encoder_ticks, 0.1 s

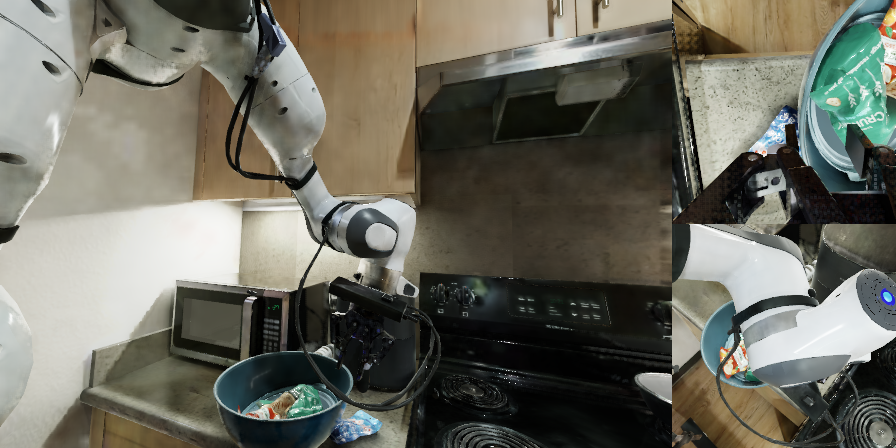R joints -5 10 -15 -125 20 124 -32, 502 -126 180, -5 26 -96, 0 97 26, 41. Camera -36 -300 428, 93 37 7, 37 -93 3
1993,2156,1879,630,2271,3464,1686,41

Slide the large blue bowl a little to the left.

1989,2166,1879,635,2282,3471,1674,40
